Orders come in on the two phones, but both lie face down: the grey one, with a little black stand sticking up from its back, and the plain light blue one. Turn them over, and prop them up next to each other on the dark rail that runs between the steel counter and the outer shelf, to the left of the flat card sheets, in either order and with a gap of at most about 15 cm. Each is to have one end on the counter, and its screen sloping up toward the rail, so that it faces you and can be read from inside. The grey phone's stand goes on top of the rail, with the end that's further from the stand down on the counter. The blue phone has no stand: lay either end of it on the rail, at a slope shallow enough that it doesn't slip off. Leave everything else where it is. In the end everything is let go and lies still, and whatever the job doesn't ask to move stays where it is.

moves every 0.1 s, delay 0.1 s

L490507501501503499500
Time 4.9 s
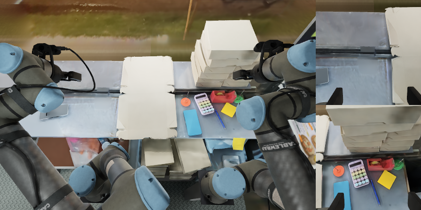C560 R589644370502586550600500497087 L403648373501587549600499500088

L479514502501505499500
L459530504503511498500
L448540505504514497500
L439549505505517496500
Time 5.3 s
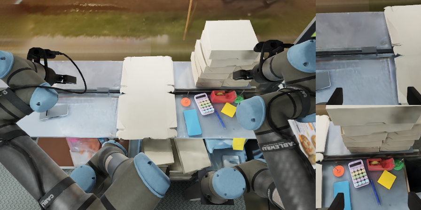C560 R589644370502586550600500497087 L394654374507586551600497491088

L441549505505517496500
L441550505505518496500
L441550505505518496500
L441550505505518496500
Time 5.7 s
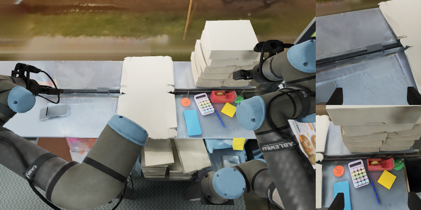C560 R589644370502586550600500497087 L373672377523582553595493469088

L442549505506518496500
L442549505506519496500
L442550504506519496500
L441551505505519496500
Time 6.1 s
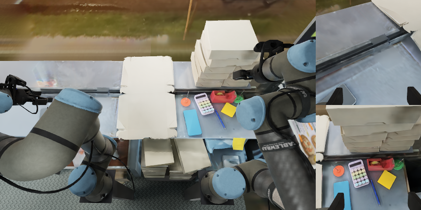C560 R589644370502586550600500497087 L352690379539577551585491447088

L442551504505519496500
L442551505506520496500
L443552504506520496500
L443553505506521495500
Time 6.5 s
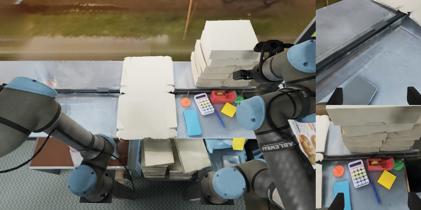C560 R589644370502586550600500497087 L331709381555571544569492428088

L444553504506521495500
L445554505507523495500
L447555505507524495500
L457549505507523495500
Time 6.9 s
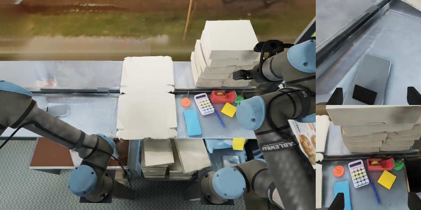C560 R589644370502586550600500497087 L311728383570564532546494411088

L468541503506521496500
L485525502504516497500
L493516502503512498500
L500506501502506499500
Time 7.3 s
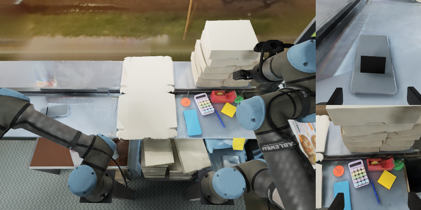C560 R589644370502586550600500497087 L300741384579558518523499403088

L499503500
L500501500
hold
hold
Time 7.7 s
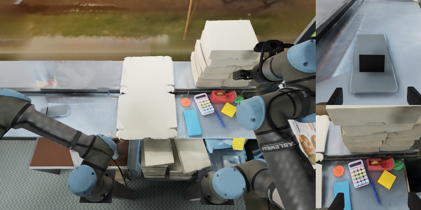C560 R589644370502586550600500497087 L300742384580557516519500402088

L505510501
L510519501500499500500
L516522503
L516516504
L515509504
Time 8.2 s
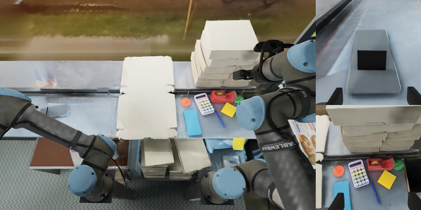C560 R589644370502586550600500497087 L303748385580557516520500402088

L514506503
L512503503
L511502503
L509501502
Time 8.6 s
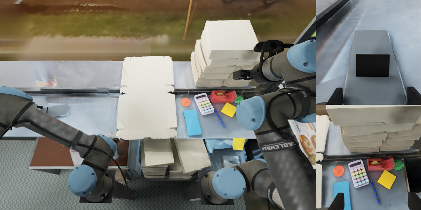C560 R589644370502586550600500497087 L309751386580557516520500402088

L508500502
L504500501
L502499501
hold
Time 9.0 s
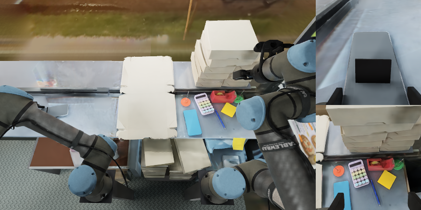C560 R589644370502586550600500497087 L311751387580557516520500402088

hold
L500499500500500500487
L500499500500500500487
L500500500500500500488
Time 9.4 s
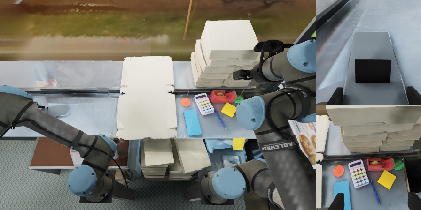C560 R589644370502586550600500497087 L311751386580557516520500402086

L500500500500500500489
L500500500500500500489
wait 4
L500496500
L500492500
L502478501497499503490
L503468502495498506490
L513451505487494515490
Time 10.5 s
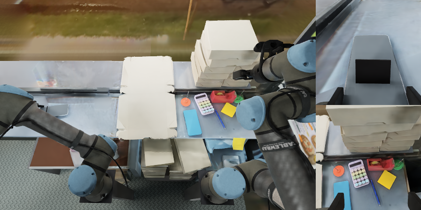C560 R589644370502586550600500497087 L312747387579559516520499402086

L520443507481491522490
L531439510473486529490
L534443512471484531490
L541450515469480532490
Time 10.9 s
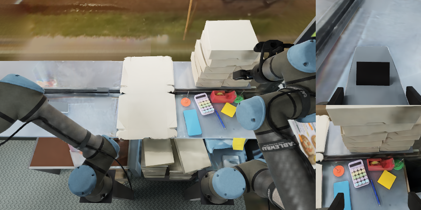C560 R589644370502586550600500497087 L320727389557582507535483408085

L544454516469479532490
L547463517468477531490
L548469517467476529490
L547479518466476528490
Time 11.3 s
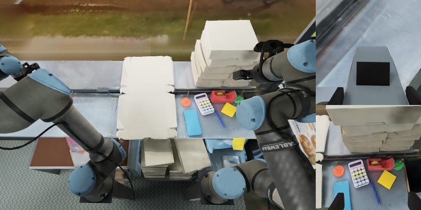C560 R589644370502586550600500497087 L336711395522596481567471432085

L544485518465477527490
L539498516463479526490
L535504515462480526490
L528518513461482526490
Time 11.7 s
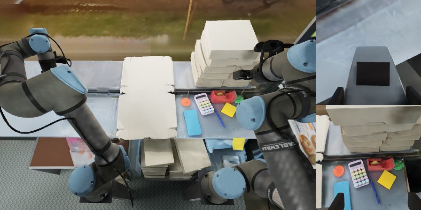C560 R589644370502586550600500497087 L352706400501582443592476467085

L524527513460484525490
L514533509468488519490
L508531507476492514490
L502519502488497507490
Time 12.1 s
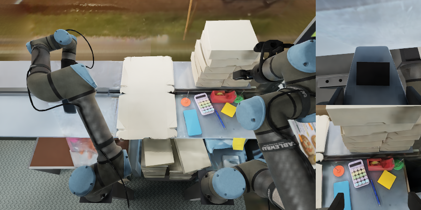C560 R589644370502586550600500497087 L360714404495549413600496492085

L501509501495499503490
hold
hold
hold
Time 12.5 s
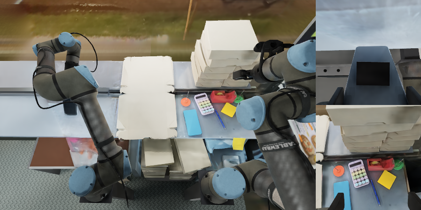C560 R589644370502586550600500497087 L360718405494542410600500494085

hold
L499503508
L500506516
L501512528502500500490
L502515533503500500490
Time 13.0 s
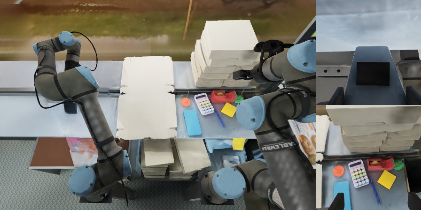C560 R589644370502586550600500497087 L360719408494543410600500494085

L502518537509500499490
L502519537513500499490
L503521536520500499490
L502522536523500499490
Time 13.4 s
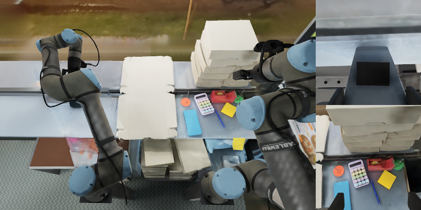C560 R589644370502586550600500497087 L361725421495554416600500494085

L502522530525500499490
L501519526524500499490
L501514517519500499490
L501510512514500499490
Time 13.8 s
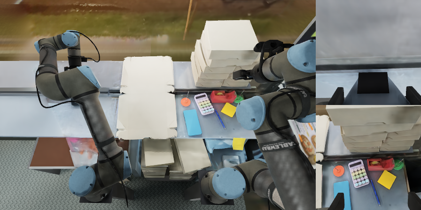C560 R589644370502586550600500497087 L362732432496576435600500494085

L501504505507500500490
L500502502
hold
hold
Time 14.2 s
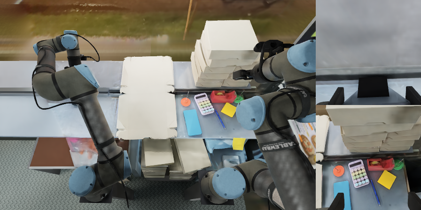C560 R589644370502586550600500497087 L362734434497582442600500494085

hold
L500500500500500500514
hold
hold
hold
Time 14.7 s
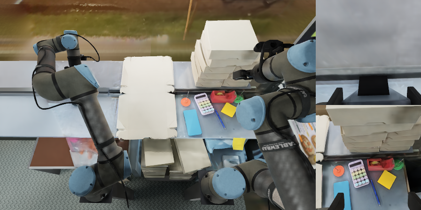C560 R589644370502586550600500497087 L362734434497582442600500494087

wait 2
L500497502
L500494504
L500487510
L501483514
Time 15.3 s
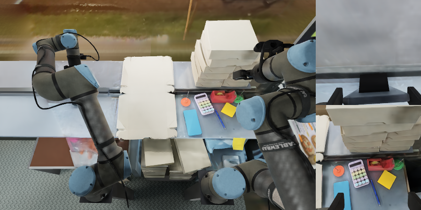C560 R589644370502586550600500497087 L362732435496582443600500494088

L515474509502500500500
L528470500505499500500
L551473485508499500500
L562478478511499500500
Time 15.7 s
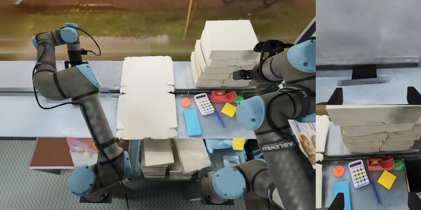C560 R589644370502586550600500497087 L368723437497584446600500495088

L572487470511499500500
L572490469512499500500
L572495468511498501500
L572496468511498501500
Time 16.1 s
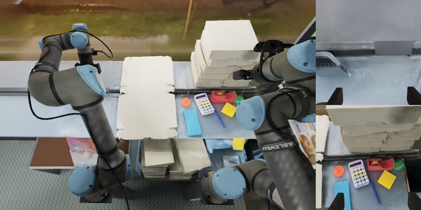C560 R589644370502586550600500497087 L393718426497591458600501496088

L571499468511498501500
L571500467511499500500
L571501466511499500500
L571501466511499500500
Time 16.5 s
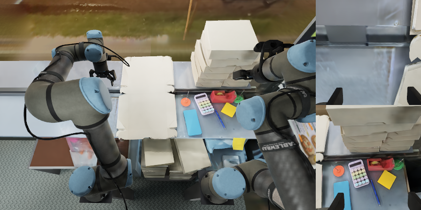C560 R589644370502586550600500497087 L418718414497596471600502498088

L571502466511499500500
L571504466511499500500
L571505466511498500500
L571505466511498501500
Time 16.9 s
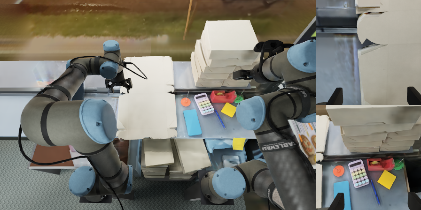C560 R589644370502586550600500497087 L444719401498599485600502500088

L571505466511498501500
L571506466511499501500
L570507466512499500500
L570508466512499500500
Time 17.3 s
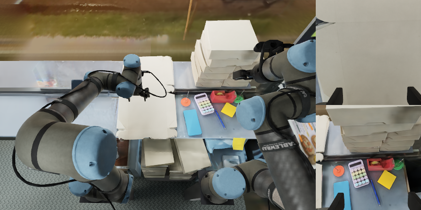C560 R589644370502586550600500497087 L469721388497600499600503503088

L570508466512499500500
L570509466511499501500
L570510466511498501500
L569512466511498501500
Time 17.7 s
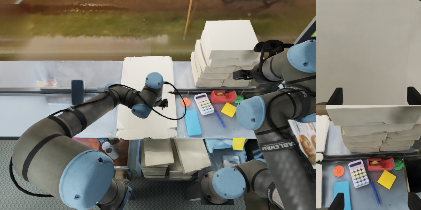C560 R589644370502586550600500497087 L495723376497599514600503505088

L569513466512498500500
L569513466513499501500
L570515466513499501500
L570515467513498501500
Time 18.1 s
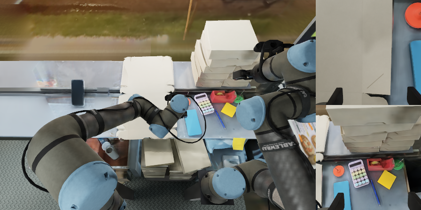C560 R589644370502586550600500497087 L520728363496596529600502507088

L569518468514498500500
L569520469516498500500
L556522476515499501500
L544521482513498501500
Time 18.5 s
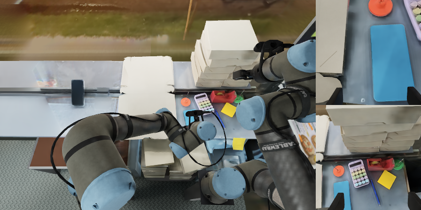C560 R589644370502586550600500497087 L544734351495588546600501510088

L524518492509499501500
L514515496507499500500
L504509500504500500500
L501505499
